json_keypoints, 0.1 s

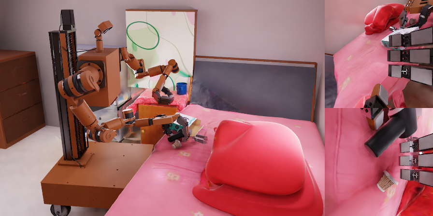R 463 -18 22, 11 -7 -99, -57 81 -12, 71, tips -132 -45 138, -172 -125 132, -149 -155 130, -126 -181 117. L 403 441 124, 93 1 -36, 1 -100 -1, 35, tips -134 63 126, -131 103 125, -107 130 125, -82 153 114. Camera 570 -1773 860, -10 93 -34, 99 11 0
{"right": {"points": [449.3, -9.8, 140.5, 488.9, -54.6, 27.0, 437.2, 19.1, 16.1], "thumb": [-131.8, -44.9, 138.0], "index": [-171.6, -125.0, 132.3], "middle": [-149.1, -154.8, 130.0], "ring": [-125.6, -181.1, 117.1]}, "left": {"points": [291.0, 439.4, 167.3, 403.0, 413.1, 123.3, 402.5, 468.6, 123.9], "thumb": [-134.3, 62.8, 125.7], "index": [-130.7, 103.2, 125.3], "middle": [-106.6, 129.7, 125.4], "ring": [-82.0, 153.3, 113.8]}}

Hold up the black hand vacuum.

{"right": {"points": [449.8, -10.0, 140.4, 489.0, -54.9, 26.8, 437.5, 18.6, 16.0], "thumb": [-131.8, -44.6, 138.3], "index": [-171.1, -124.7, 132.4], "middle": [-148.7, -154.5, 130.1], "ring": [-125.1, -180.8, 117.2]}, "left": {"points": [292.2, 438.7, 167.9, 404.4, 412.8, 124.6, 404.0, 467.0, 125.0], "thumb": [-134.3, 62.9, 125.6], "index": [-130.8, 103.3, 125.4], "middle": [-106.4, 129.6, 125.4], "ring": [-81.2, 152.4, 113.7]}}
